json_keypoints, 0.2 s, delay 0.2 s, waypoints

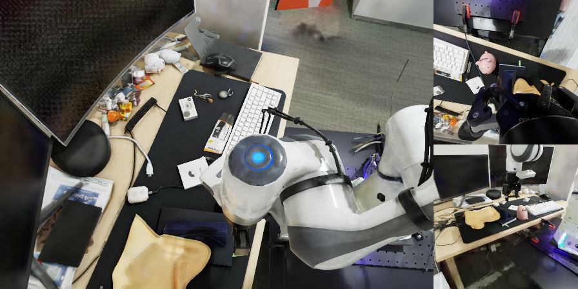R 354 91 182, -1 4 -100, -6 100 4, 88. Camera 396 226 839, 3 -46 -89, -100 -6 0
{"arm": {"points": [354.4, 86.1, 301.5, 357.3, 36.9, 179.6, 350.3, 144.3, 183.6]}}

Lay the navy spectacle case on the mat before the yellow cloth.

{"arm": {"points": [389.4, 91.6, 239.2, 391.2, 37.9, 119.1, 387.7, 145.5, 119.2]}}
